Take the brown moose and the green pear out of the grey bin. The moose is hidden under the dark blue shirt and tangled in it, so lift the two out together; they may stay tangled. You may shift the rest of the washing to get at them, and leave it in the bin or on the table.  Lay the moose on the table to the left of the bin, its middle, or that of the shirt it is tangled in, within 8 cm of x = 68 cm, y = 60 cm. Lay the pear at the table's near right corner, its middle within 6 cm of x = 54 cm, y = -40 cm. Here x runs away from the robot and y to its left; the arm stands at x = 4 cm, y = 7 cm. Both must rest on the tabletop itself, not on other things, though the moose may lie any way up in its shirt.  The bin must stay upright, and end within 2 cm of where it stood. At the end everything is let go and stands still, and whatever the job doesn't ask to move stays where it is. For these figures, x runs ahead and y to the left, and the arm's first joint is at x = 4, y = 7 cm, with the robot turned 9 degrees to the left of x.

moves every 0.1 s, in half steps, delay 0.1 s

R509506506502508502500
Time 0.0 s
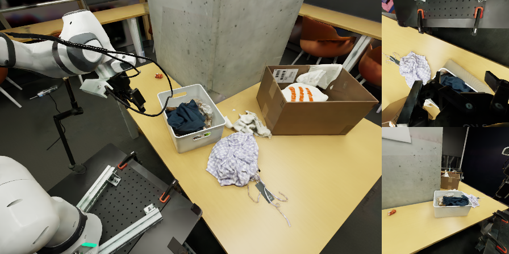C549 R449623380525597495420524555089e395515278

R517512514503514503500
R535522526507526506500
R550530540510536509500
R564538552512544511500
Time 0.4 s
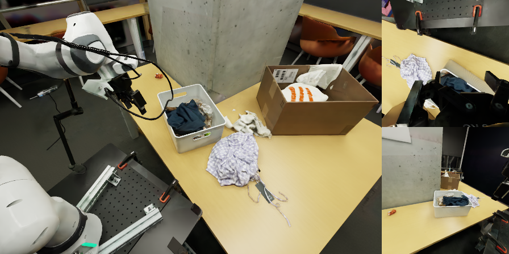C549 R450625380524597494424522561089e396515280

R569542559514548511500
R572546563513550513500
R572546563513552513500
R569544565513552513500
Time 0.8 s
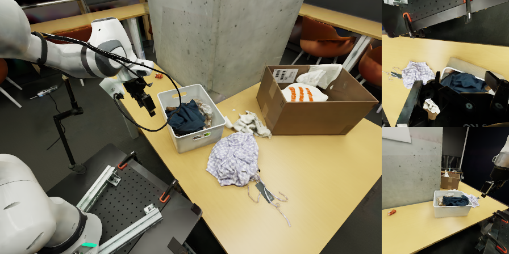C549 R458630385519598495437516576089e403514288

R569544565514552511500
R567544565514552511500
R567544565514552511500
R569544565513552513500
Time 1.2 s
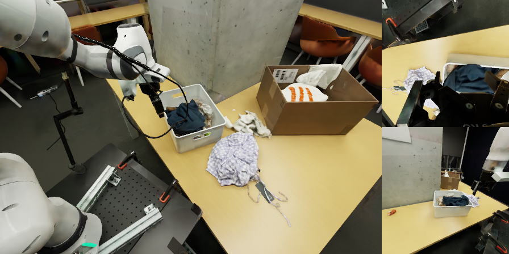C549 R469638393512599498461507592089e415517299

R569544565513552513500
R568542563515550514500
R562538559514546511500
R550532550512538511500
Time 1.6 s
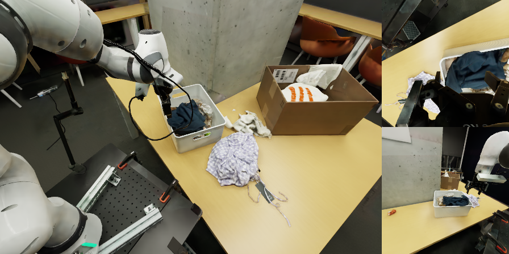C549 R478644400507600501485500599089e425520307

R541526544510532509500
R534520539508528508500
R529514533509526506500
R526512529507522506500
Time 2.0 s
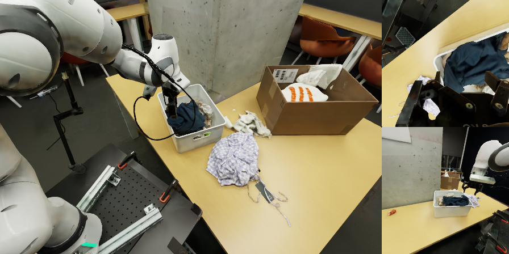C549 R484648405504600504500496600089e431524311

R525510526507518506500
R518506520505514503500
R518506520505512503500
R518506519505514503500
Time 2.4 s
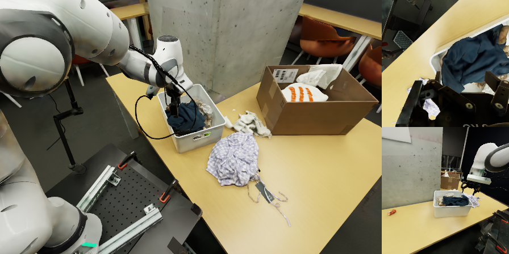C549 R486650407503600506507494600089e433525313

R520508519505514503500
R518508519505514503500
R515506516505510503500
R511502515505508503500
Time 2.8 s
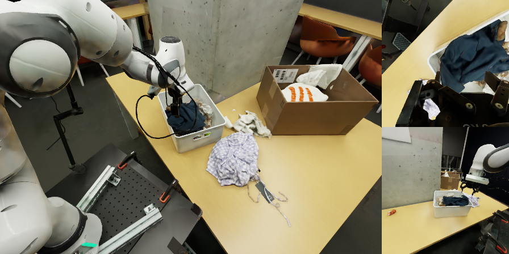C549 R488651408502600507512493599089e434526314

R509500512503506503500
R508498510503504503500
R508498508
R506500508
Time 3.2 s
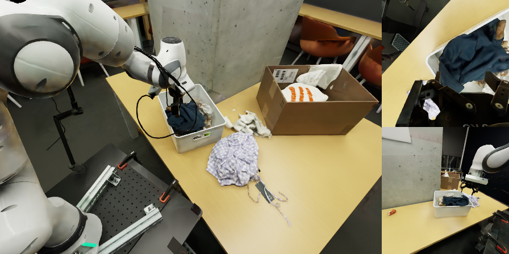C549 R488651409502600507513492599089e435527315

R507500506
R505500505
hold
hold
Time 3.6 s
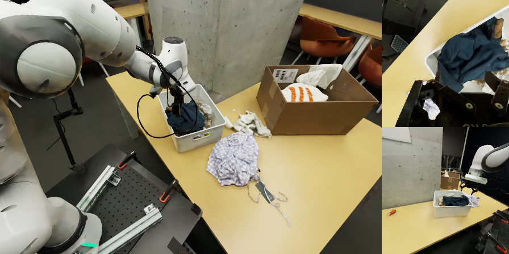C549 R489651409501600508515492599089e436527315

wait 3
R502520490
R508538483500502500500
R514562474
R518580467500504498500
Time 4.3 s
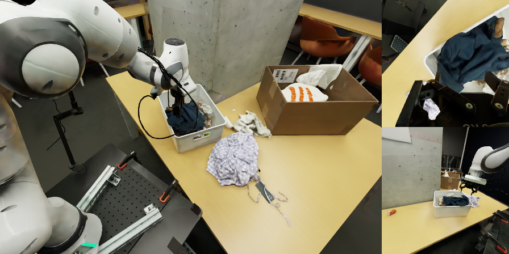C549 R490653409501600509516491598089e437528316

R515590471
R511594478
R507590489
R503584495
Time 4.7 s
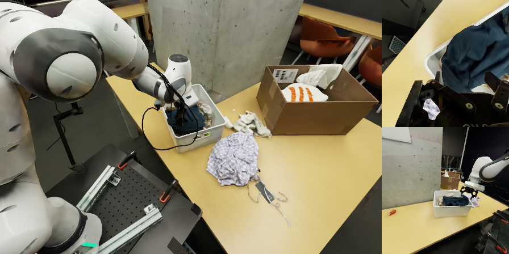C549 R492666406500600509518491598089e441532319

R502570498
R503560503497498495500
R503550505497498495500
R505544507497498495500
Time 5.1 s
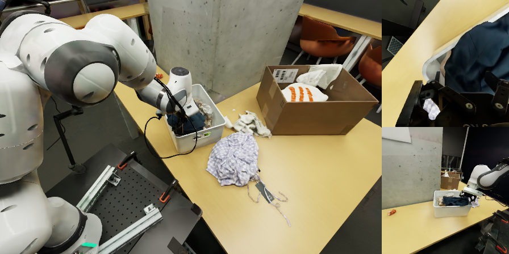C549 R492676405499600510518491598089e445537323

R506532508497498493500
R505524503497498495500
R502518500497498495500
R502514498
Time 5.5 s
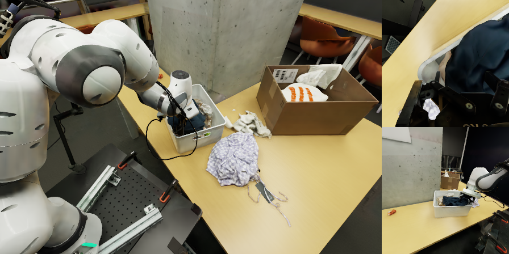C549 R492680406499600510518490598089e447539325

R502512498497500495460
R502510498497500495460
R499512496497500497460
R498514489496502499460
